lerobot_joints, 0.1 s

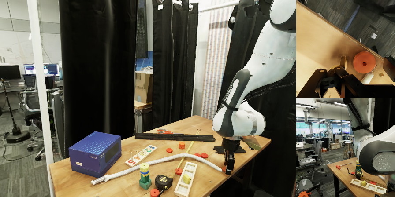R joints -37 16 -1 -150 3 165 -65, 333 -262 14, -2 1 -100, -42 91 2, 60. Camera 123 463 531, 69 -68 -25, -70 -71 -1
{"j1.pos": -37.2, "j2.pos": 15.8, "j3.pos": -0.7, "j4.pos": -150.0, "j5.pos": 2.9, "j6.pos": 165.3, "j7.pos": -65.4, "grip.pos": 72}

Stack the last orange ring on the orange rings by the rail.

{"j1.pos": -37.4, "j2.pos": 15.9, "j3.pos": -0.3, "j4.pos": -150.6, "j5.pos": 2.7, "j6.pos": 167.1, "j7.pos": -65.2, "grip.pos": 24}
